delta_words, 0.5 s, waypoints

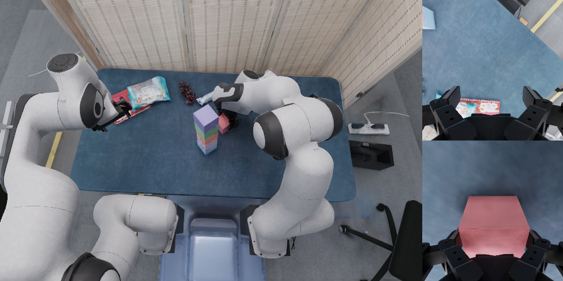R 72 1077 512, -28 94 -21, 59 0 -81, 80. L -339 758 359, 0 100 1, -81 0 -59, 85. Camera 1123, 0 93 36, 100 0 0

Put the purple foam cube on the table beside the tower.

R left 8 up 177 near 9 tipaway 1 tipright 1 open 5 L right 0 tipaway 0
